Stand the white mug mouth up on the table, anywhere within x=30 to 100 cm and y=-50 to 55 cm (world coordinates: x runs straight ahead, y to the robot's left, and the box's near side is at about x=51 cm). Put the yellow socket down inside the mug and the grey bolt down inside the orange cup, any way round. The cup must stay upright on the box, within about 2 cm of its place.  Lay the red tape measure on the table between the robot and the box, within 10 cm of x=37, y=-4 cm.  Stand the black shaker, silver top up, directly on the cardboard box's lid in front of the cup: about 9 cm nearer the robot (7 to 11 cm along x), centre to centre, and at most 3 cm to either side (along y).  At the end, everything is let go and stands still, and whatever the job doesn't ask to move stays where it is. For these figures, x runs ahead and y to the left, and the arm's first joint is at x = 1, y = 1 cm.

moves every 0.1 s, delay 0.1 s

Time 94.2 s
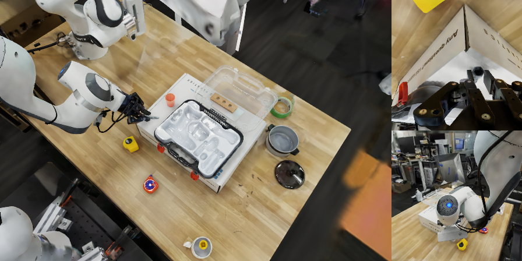C563 R453723375558582502497500600021e377582313

R500502500500500500482
R500501500500500500482
R500501500500500500482
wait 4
R499488500502503507490
R498476501504506513490
R499467503506509520490
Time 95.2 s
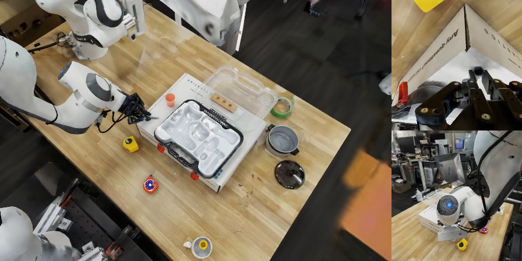C563 R453723375557582502498500600018e379581312

R501460504507510524490
R502457504506510525490
R502458503505510525490
R499462503505510525490
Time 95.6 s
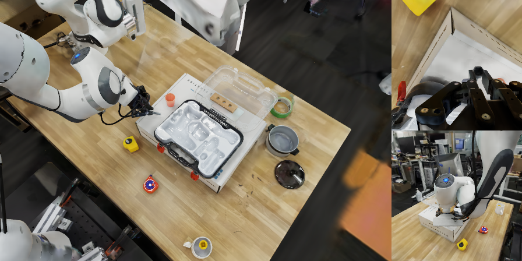C563 R456715378538592504509492599018e394573305

R497466505505509525490
R498470508505509525490
R498473509505508525490
R500475512505508526490
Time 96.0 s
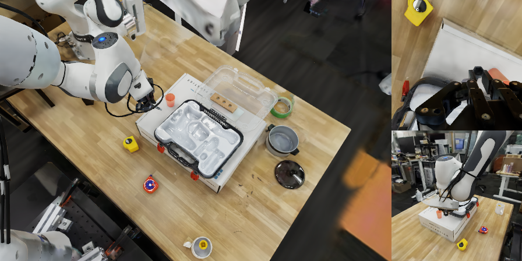C563 R459706379517598508522489597018e405568296

R500477514505508526490
R501479517506508526490
R502482520506507526490
R504488523507507527490
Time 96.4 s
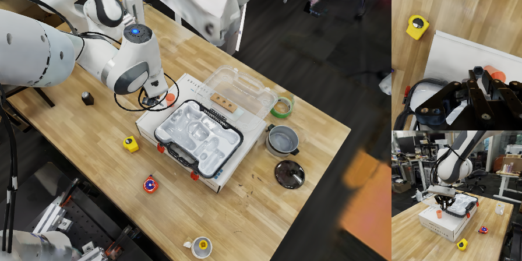C563 R463700381495599513535490593018e412568293

R506493526507507527490
R507498528507507526490
R506500529507506524490
R504500529507505521490
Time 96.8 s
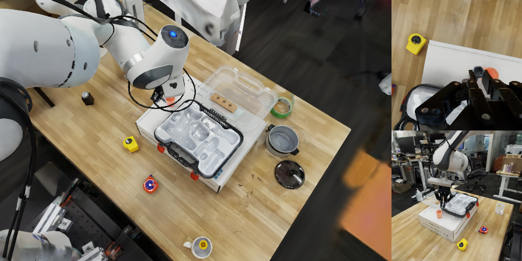C563 R468698384476595519545494589018e420571293

R499499525506502516490
R497497523505501514490
R494495522505501513490
R494493522505501513490
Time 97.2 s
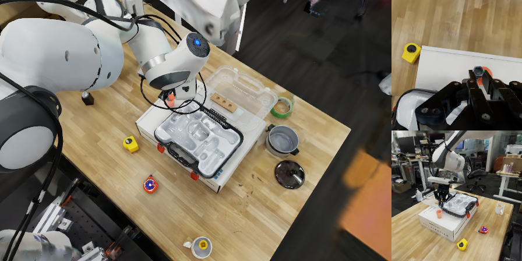C563 R471699387465591524551497586018e426577295

R496493520506502513490
R497493519506502513490
R497494518506502513490
R495493517505500510490
